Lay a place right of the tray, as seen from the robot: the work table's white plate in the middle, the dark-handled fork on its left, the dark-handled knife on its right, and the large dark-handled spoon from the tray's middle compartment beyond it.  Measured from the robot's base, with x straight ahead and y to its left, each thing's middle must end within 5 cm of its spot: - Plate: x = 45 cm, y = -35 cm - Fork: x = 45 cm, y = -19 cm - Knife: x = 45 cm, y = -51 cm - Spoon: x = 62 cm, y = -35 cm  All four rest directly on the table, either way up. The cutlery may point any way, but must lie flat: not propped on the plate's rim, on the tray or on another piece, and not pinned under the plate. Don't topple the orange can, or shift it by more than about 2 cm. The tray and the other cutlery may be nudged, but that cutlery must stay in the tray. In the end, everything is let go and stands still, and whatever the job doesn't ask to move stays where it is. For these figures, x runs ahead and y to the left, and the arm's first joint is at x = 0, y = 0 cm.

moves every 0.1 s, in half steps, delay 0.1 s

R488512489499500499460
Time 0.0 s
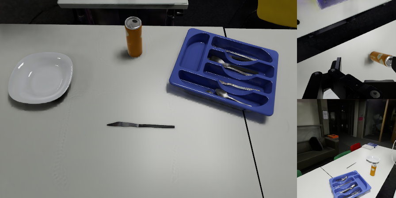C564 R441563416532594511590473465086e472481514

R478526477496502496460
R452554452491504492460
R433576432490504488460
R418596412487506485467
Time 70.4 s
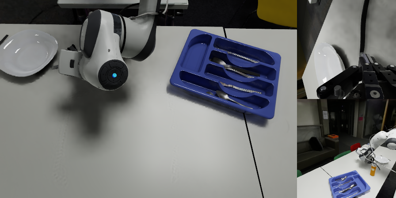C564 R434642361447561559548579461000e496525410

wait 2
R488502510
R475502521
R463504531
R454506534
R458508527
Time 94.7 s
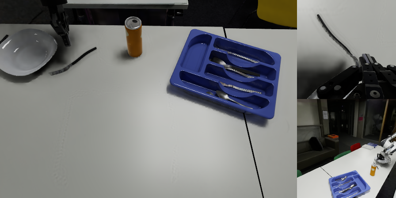C564 R431629364509587451510450414000e426493461

R488484483523538496500
R495482485521538495500
R501494493524536492500
R506510503527536489500
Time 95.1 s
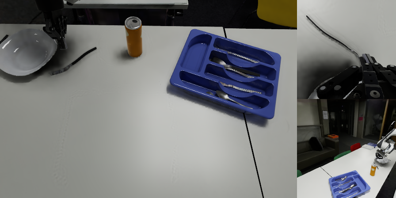C564 R428627359501591460494460409000e450485449

R503528514528536488500
R502542518531538488500
R498548517531536488500
R496550513534536488500
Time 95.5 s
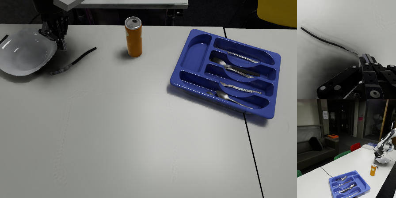C564 R429625357497595469476469408000e461483447

R493554510534536488500
R492560506535534489500
R487566505534534490500
R486570503534532493500
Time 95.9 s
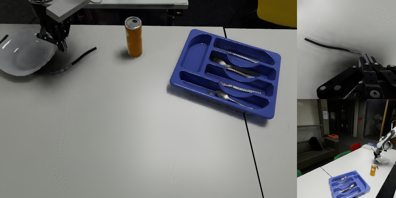C564 R430626356497598481457481411000e464484444

R485570505534530493500
R486568506531524493500
R488564507528520493500
R486560512524514495500
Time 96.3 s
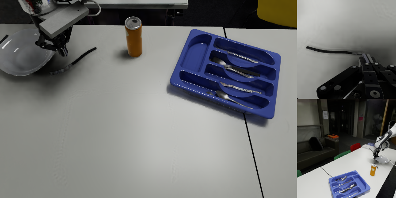C564 R430629355498600491444492418000e465487439

R488556513521510495500
R489552517517506497500
R489548520514502497500
R491546522514500497500
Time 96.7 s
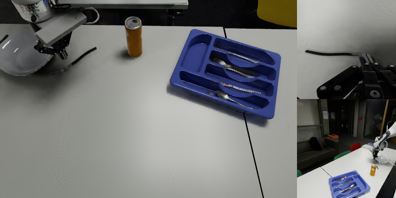C564 R429631353499600495439496421000e465489436

R492544523514500497500
R492544523514500497500
R492540517510498498500
R495530511507498498500
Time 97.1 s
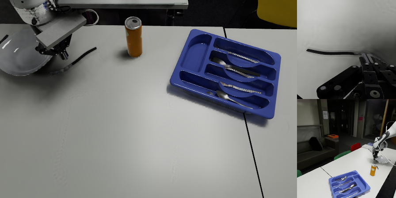C564 R429633355500600499438499421000e465490434

R497516506
R499504501
R500496500
R500492500
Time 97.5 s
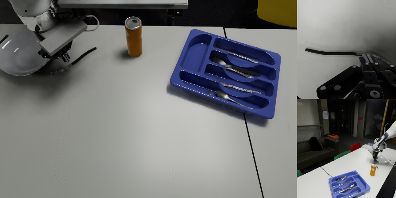C564 R428637356500600502438501421000e465493432

R501494501
R503494503
R504494504
R506494503
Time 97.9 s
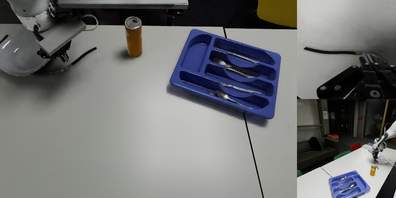C564 R428637356500600502439501421000e465492432

R506494503
R506496503
R506496503
R504498504
R504500504
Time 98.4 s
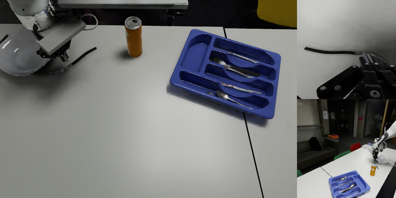C564 R428636356500600502439501421000e465492432

R504500504
hold
hold
hold
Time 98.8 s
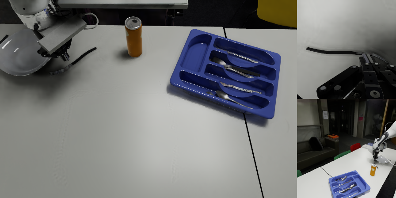C564 R428636356500600502439502421000e465492432

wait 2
R484510493499502501500
R471518490497504500500
R464528486496506502500
R460538482497506503500
R467546480497504503500
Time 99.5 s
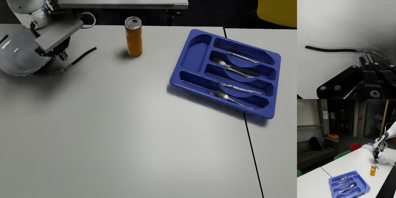C564 R426637357502600501437502422000e464492432

R475550477
R484542476
R486532476
R488522478
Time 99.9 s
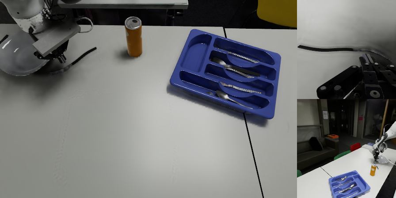C564 R424641357502600501436502423000e462494430

R489518479
R488516481
R489516482
R490516485
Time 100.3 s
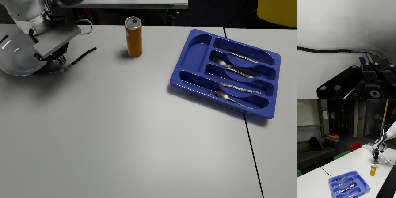C564 R423641356501600500436501423000e462495429

R494512489
R496508493
hold
hold
